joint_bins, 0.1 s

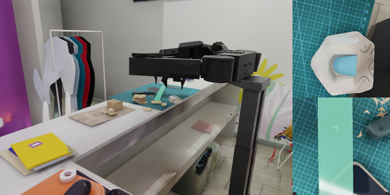R joints -95 11 112 -36 18 79 -59, 581 -143 79, -17 33 -93, 87 49 1, 64. L joints 90 -26 -94 116 89 21 -66, 368 -8 110, 14 -33 -93, -93 -35 -1, 99. Camera -391 1124 441, 63 -72 -29, -75 -66 0

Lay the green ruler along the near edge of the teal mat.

134 129 115 125 123 133 149 149 125 131 125 125 125 128 130 253
